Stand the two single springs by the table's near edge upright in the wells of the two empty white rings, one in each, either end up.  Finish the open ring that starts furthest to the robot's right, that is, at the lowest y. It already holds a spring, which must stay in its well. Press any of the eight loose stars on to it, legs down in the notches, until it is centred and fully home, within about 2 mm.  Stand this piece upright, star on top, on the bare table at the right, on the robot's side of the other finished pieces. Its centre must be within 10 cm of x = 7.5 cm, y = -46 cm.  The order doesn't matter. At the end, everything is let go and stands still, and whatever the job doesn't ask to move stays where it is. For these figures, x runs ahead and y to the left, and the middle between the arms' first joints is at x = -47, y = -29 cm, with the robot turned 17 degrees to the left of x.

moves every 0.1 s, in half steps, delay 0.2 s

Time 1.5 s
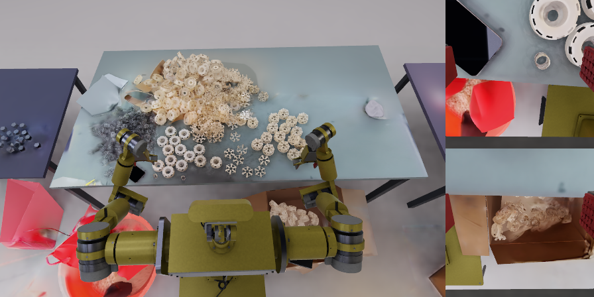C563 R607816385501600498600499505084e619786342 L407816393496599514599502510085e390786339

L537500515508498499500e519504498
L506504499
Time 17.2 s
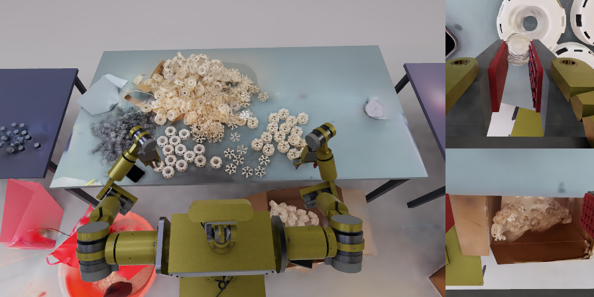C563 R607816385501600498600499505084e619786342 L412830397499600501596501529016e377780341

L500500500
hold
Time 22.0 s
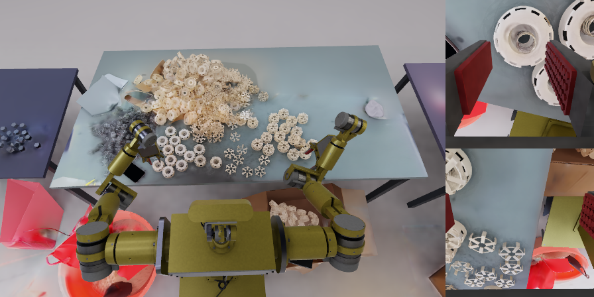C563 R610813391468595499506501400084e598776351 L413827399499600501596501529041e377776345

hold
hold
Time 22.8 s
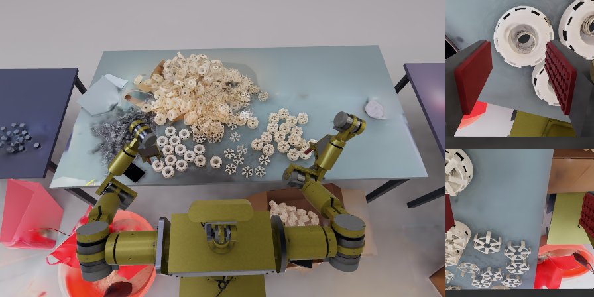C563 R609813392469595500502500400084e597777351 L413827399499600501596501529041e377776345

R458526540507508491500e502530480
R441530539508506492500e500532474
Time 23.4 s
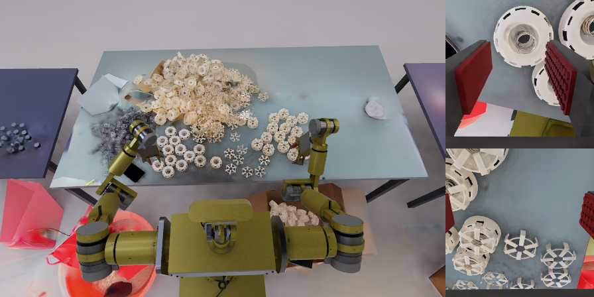C563 R592822405478597510492508401084e597786343 L413827399499600501596501529041e377776345

R366538477498500512500e495530469
R363538461495500513500e495528467
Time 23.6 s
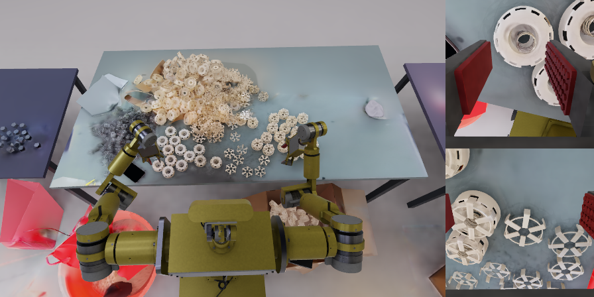C563 R579826406476596511491509401084e597790340 L413827399499600501596501529041e377776345

R372532451493500514500e494524470
R383526446491498515500e495522474
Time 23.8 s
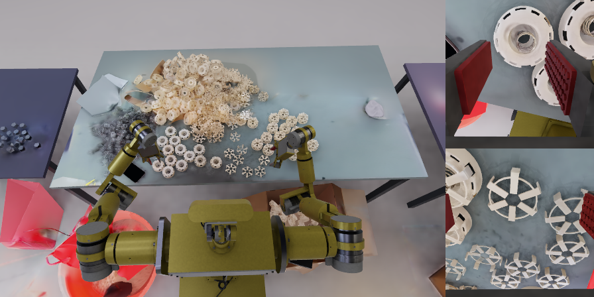C563 R564830404471595511489508401084e596793336 L413827399499600501596501529041e377776345

R405520447492498512500e495516478
R431514456493500509500e497512482
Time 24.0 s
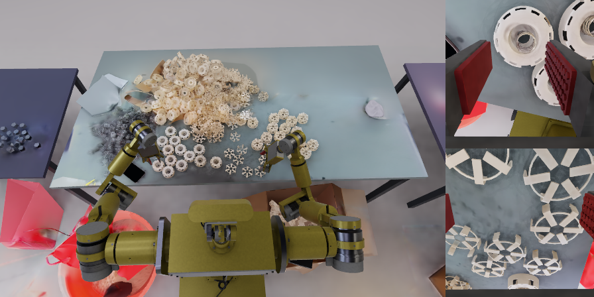C563 R550833398466594508489505401084e595796333 L413827399499600501596501529041e377776345

R460508474495500504500e498506490
R487504490e499502498
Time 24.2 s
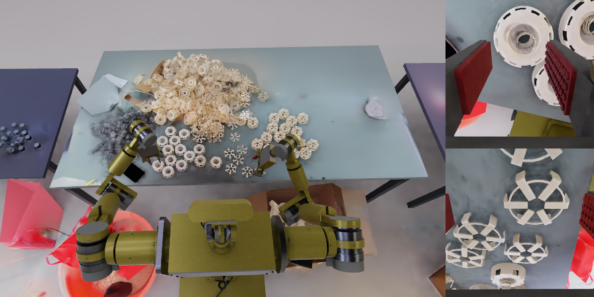C563 R541835393462592506488501401084e595797331 L413827399499600501596501529041e377776345

hold
hold
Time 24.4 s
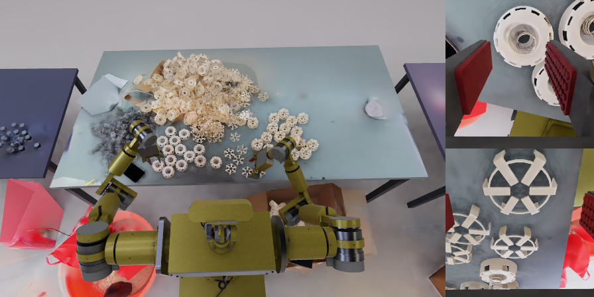C563 R537835391461592504489500401084e595798330 L413827399499600501596501529041e377776345

hold
hold
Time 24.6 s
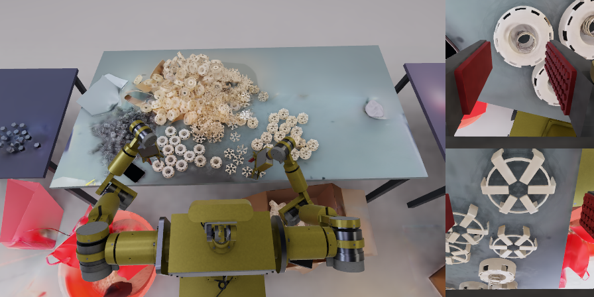C563 R537835391461592504489500401084e595798330 L413827399499600501596501529041e377776345

R496506500498498501491
R491514500499498503491
R491518500501498502493
R490522498e527502501
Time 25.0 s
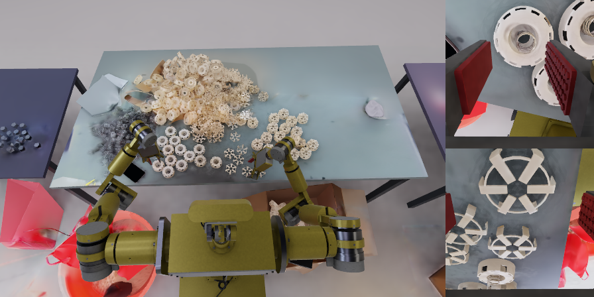C563 R536836391460592504489500401079e595798330 L413827399499600501596501529041e377776345

R495522498e532500504
R504522498
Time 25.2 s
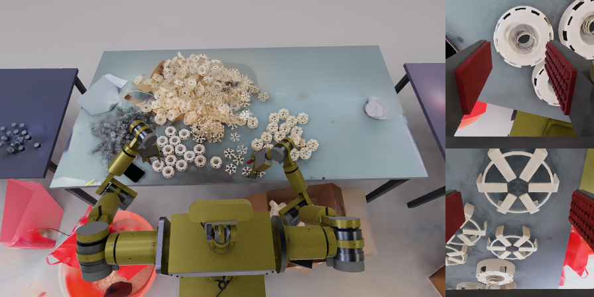C563 R535837391459591504490500401073e595799329 L413827399499600501596501529041e377776345

R503518501
R500514500
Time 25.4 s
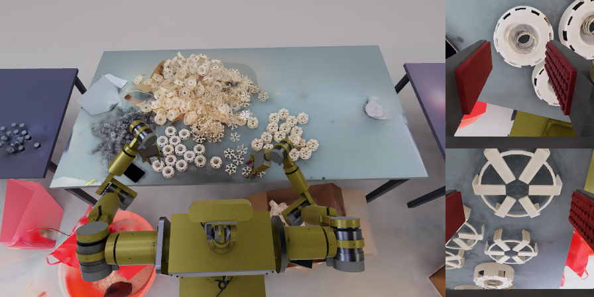C563 R534840391459591504490500401073e599799330 L413827399499600501596501529041e377776345

R499508498
R502506499e519496505
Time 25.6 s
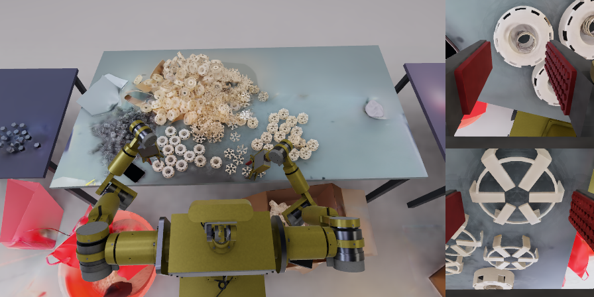C563 R534842391459591504490500401073e599799329 L413827399499600501596501529041e377776345

R500504500500500500460e518496507
R503502501499500498460
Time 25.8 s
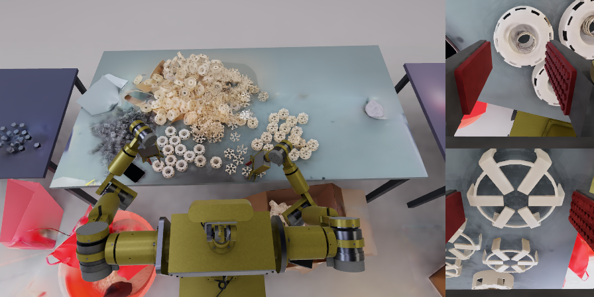C563 R534843391459591504490500401073e600799329 L413827399499600501596501529041e377776345

R500500500500500500460
R500500500500500500460
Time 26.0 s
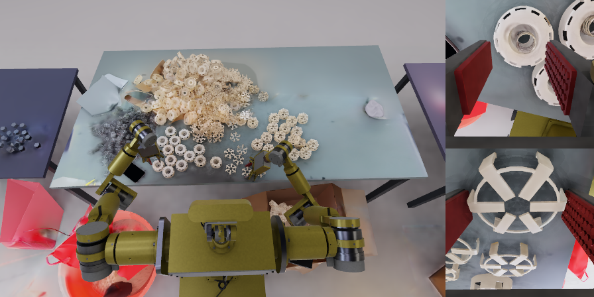C563 R534843390459591504490499401063e602799329 L413827399499600501596501529041e377776345

R502500499500500500460
R500500500500500500460
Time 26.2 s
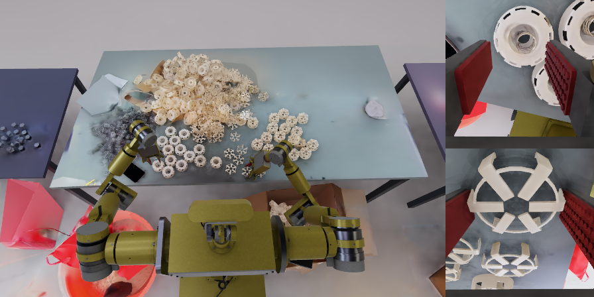C563 R535843391459591504490499401062e602799329 L413827399499600501596501529041e377776345

R500490500
R500474500
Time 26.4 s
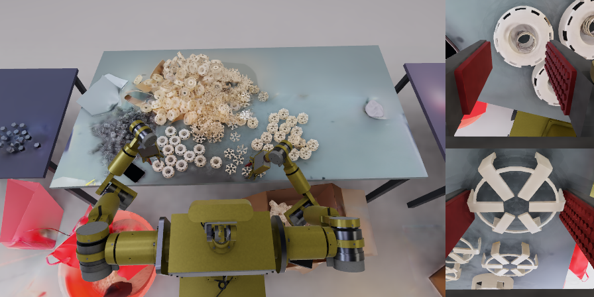C563 R534843391459591504490499401062e602799329 L413827399499600501596501529041e377776345

R500454500
R499436503
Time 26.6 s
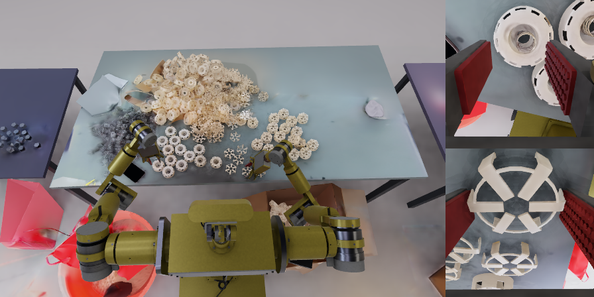C563 R535842390460591503490499401062e602799330 L413827399499600501596501529041e377776345

R499460503
R499490503e510494509
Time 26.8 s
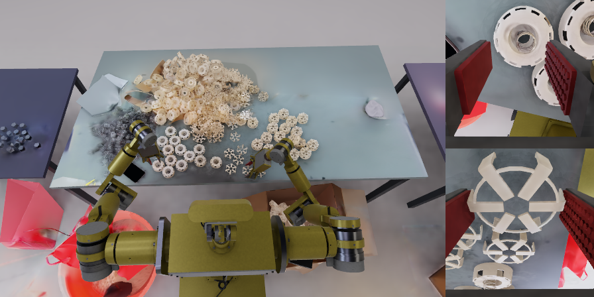C563 R535837390460592503490499401062e601797332 L413827399499600501596501529041e377776345

Re511498504
hold
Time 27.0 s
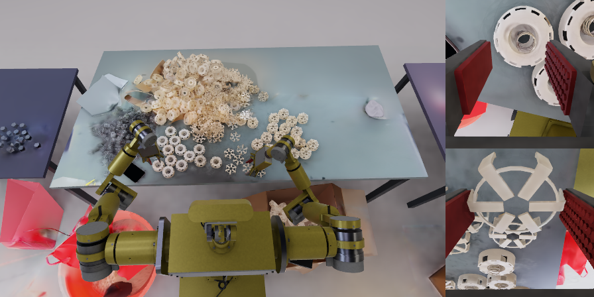C563 R534833391459591504490499401062e600796334 L413827399499600501596501529041e377776345

hold
hold
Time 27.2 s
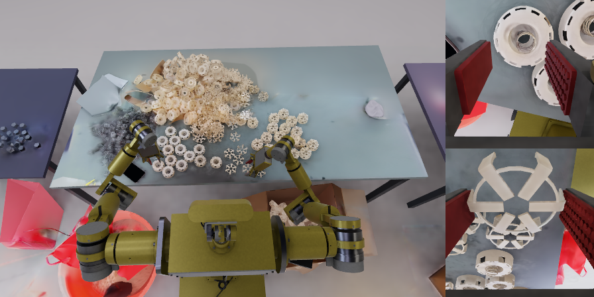C563 R534833390459591503490499401062e601796334 L413827399499600501596501529041e377776345

R486498504e498496505
R451496513499496503490e488482523
R412494523500494504490e474466542
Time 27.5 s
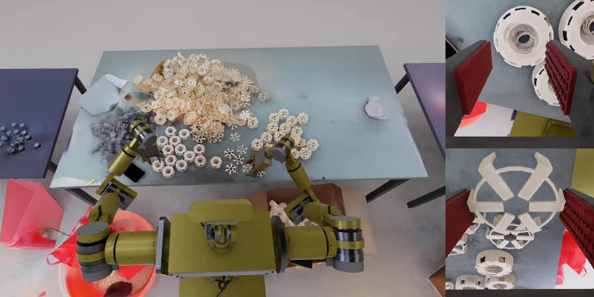C563 R534833391460591503490499401062e601795335 L413827399499600501596501529041e377776345

R387494531499496503490e465452554
R377496533e457438562
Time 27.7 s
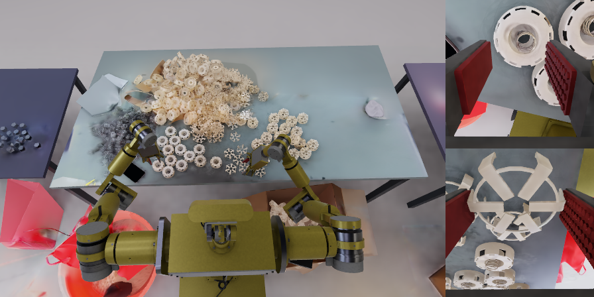C563 R527833393458591503491499400062e599793338 L413827399499600501596501529041e377776345

R382498534e455428561
R402502536e456428554
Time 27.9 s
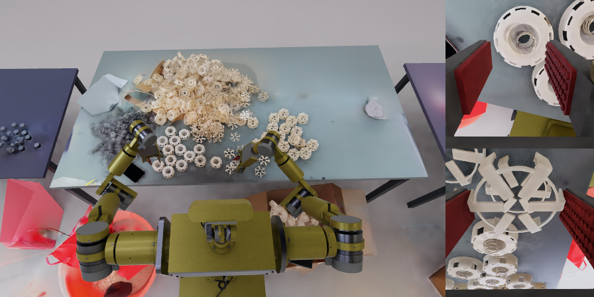C563 R514833396457590502492498400062e595787344 L413827399499600501596501529041e377776345

R425504539502502495490e461430545
R449502533502506495490e469444533
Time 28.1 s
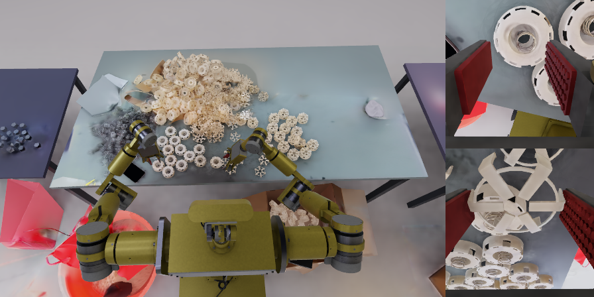C563 R502833400457590501493498400062e591780350 L413827399499600501596501529041e377776345

R473500523e482466519
R491500508e493488505
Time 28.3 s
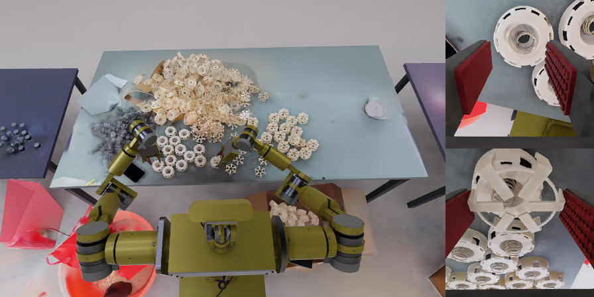C563 R494833404459591503491499400062e587773354 L413827399499600501596501529041e377776345

hold
hold
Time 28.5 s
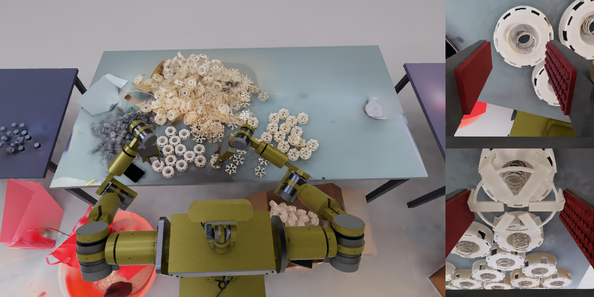C563 R492833406459591503490499401062e585770356 L413827399499600501596501529041e377776345

hold
hold
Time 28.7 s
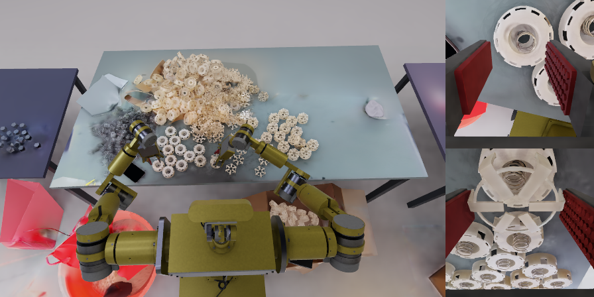C563 R492833406459591503490499401062e585770356 L413827399499600501596501529041e377776345

R500506500
R502512499502500499490
R502512499
R501512497
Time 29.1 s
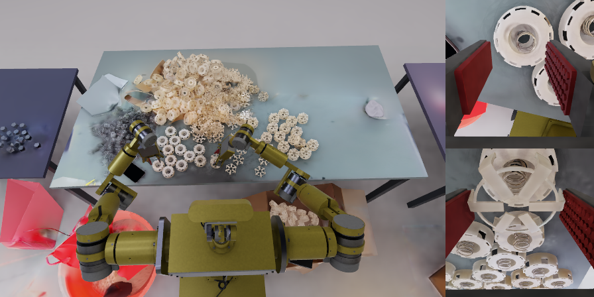C563 R492834406459591504490499401062e585770356 L413827399499600501596501529041e377776345

R502510499
R500510500
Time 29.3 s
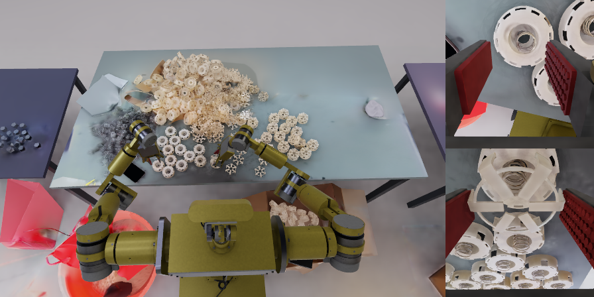C563 R491835406459591504490500400062e585771356 L413827399499600501596501529041e377776345

R500510500
R500508500
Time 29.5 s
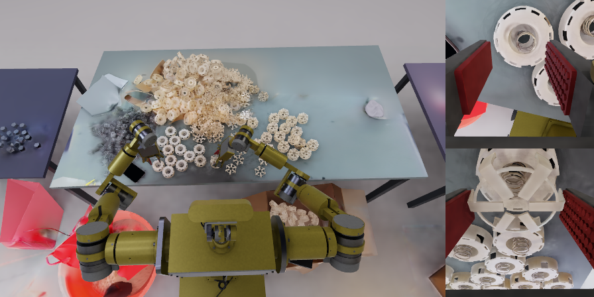C563 R491835406459591504490500401062e585771355 L413827399499600501596501529041e377776345

R500506500
R500506500
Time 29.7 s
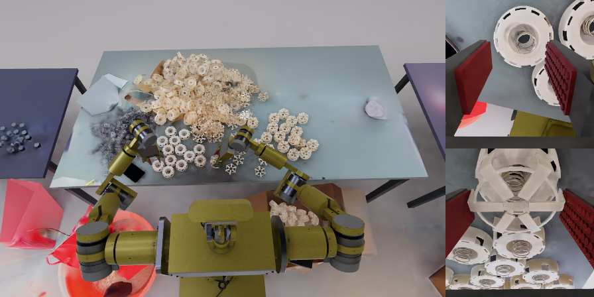C563 R491836406459591504490500401062e585772355 L413827399499600501596501529041e377776345

R502506499
R502506499
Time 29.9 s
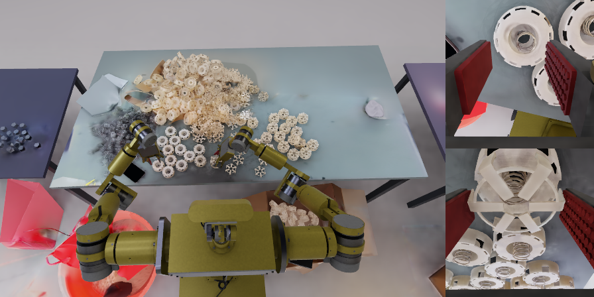C563 R492837406459591504490500401062e585772355 L413827399499600501596501529041e377776345

R500504500
R500504500
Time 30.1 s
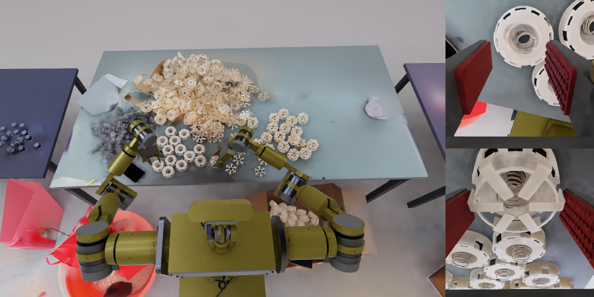C563 R492838406459591504490500401062e585772355 L413827399499600501596501529041e377776345

R500506500
R500506500
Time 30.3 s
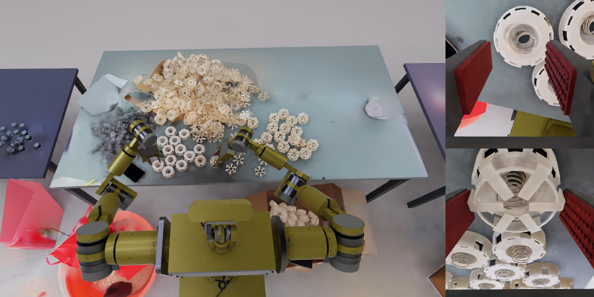C563 R492838406459591504490500401062e585772355 L413827399499600501596501529041e377776345

R499506498
R500506500
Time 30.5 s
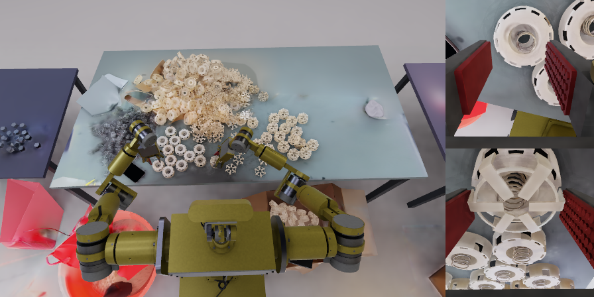C563 R491839406459591504490500401062e585772355 L413827399499600501596501529041e377776345

R500504500
R500504500
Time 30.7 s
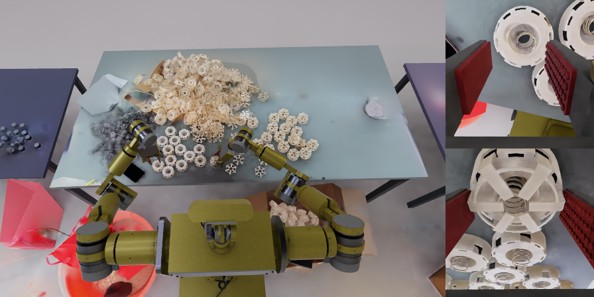C563 R492839406459591504490500401062e585773354 L413827399499600501596501529041e377776345

R502506499
R502504499
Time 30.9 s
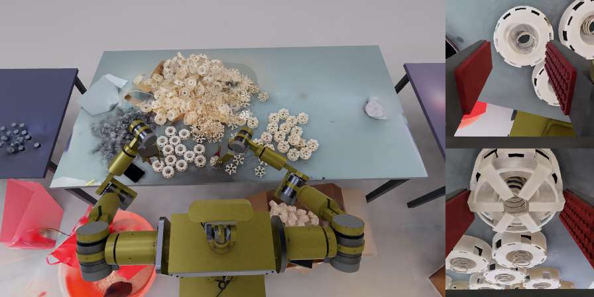C563 R492840406459591504490500401062e585773354 L413827399499600501596501529041e377776345

hold
hold
